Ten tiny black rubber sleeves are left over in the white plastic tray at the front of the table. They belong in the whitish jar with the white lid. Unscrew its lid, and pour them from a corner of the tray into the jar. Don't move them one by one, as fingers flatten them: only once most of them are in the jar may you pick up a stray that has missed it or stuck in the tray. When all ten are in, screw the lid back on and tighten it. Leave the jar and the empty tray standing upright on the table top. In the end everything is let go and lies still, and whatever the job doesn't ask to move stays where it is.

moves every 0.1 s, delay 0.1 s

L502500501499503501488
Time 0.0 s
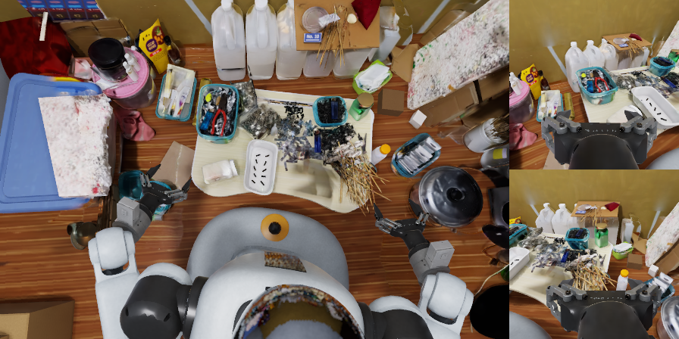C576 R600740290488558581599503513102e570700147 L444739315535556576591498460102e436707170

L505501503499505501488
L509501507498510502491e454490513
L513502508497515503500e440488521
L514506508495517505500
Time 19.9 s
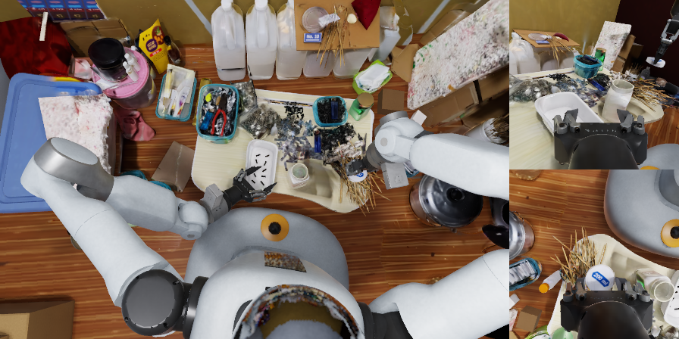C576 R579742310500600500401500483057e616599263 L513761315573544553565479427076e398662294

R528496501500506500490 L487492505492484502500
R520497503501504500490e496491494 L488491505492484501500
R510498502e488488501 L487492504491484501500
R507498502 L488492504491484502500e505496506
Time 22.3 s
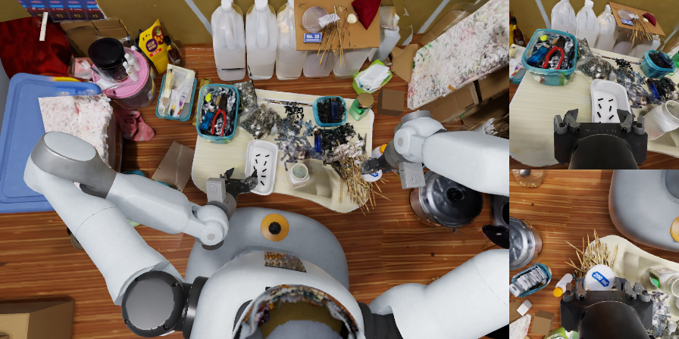C576 R588741310500600500401500490057e604589264 L494760319528571565596475487076e400660297

hold
hold
L500503501500500500460
L501506502500500500460
L501513504500500500460
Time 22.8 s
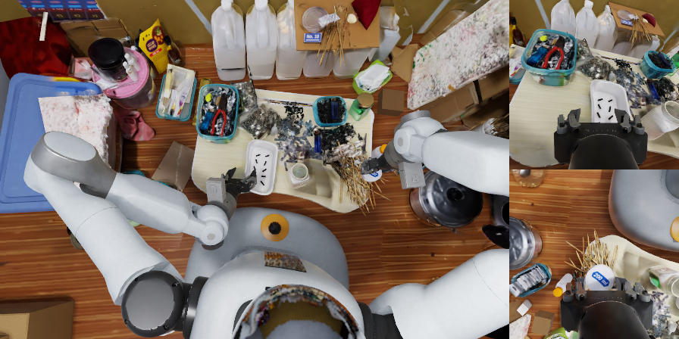C576 R588740310500600500401500490057e604589264 L494760319528571565596474486057e400660297

L501518505500500500479
L500520505500500501491
L500517504
L500514503
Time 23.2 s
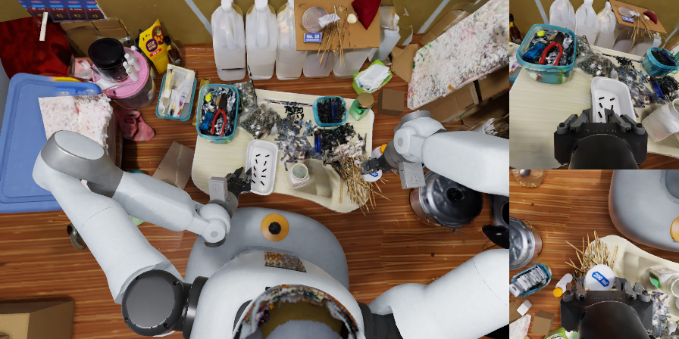C576 R588741310500600500401500490057e604589264 L495765321528571565596474486027e403663299

L500512503
L500510502e507503506
L500508502e507502505
L499508501
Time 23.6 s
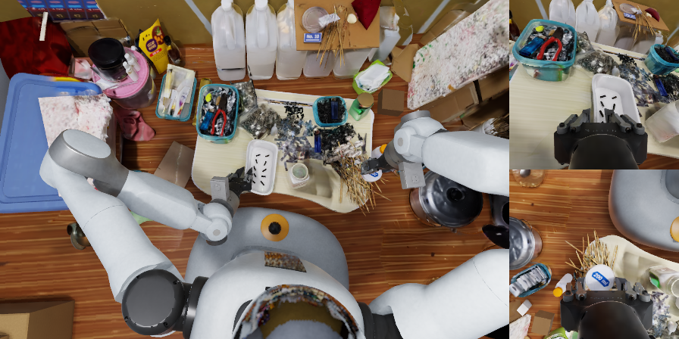C576 R588741310500600500401500490057e604589264 L496769322528571565596474486027e405665300

L499507502
L499508500
L499508500
L499505500
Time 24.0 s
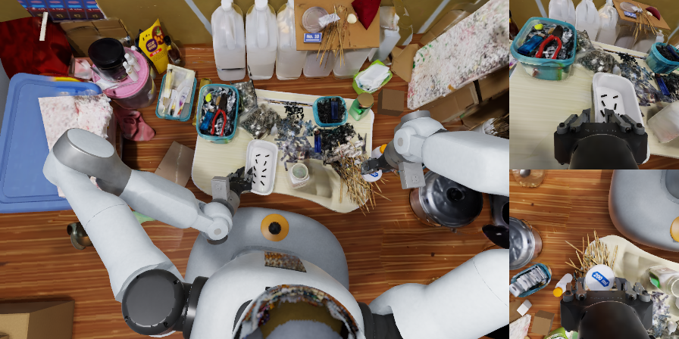C576 R588741310500600500401500490057e604589264 L496771323528571565596475486027e406665301

L499503500
L499502500
L499502500
L499502500
L499502499
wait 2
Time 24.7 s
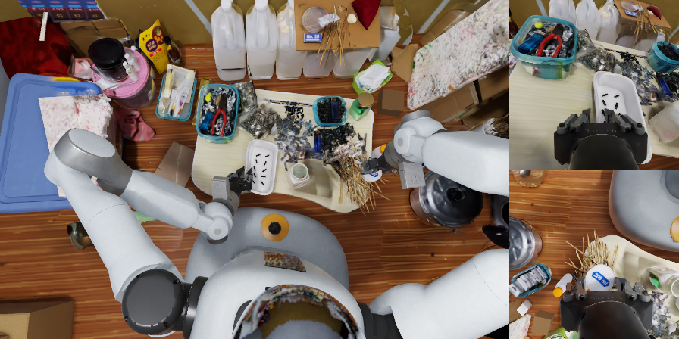C576 R588741310500600500401500490057e604589264 L495772323528571565596475486027e406666301

hold
hold
L500500500500500500473
L500500500500500500473
L500500500500500500483
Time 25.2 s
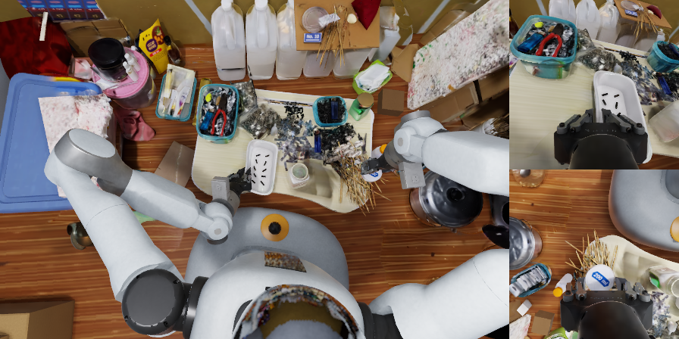C576 R588741310500600500401500490057e604589264 L495772323528571565596475486011e406666301

hold
hold
hold
L500491501
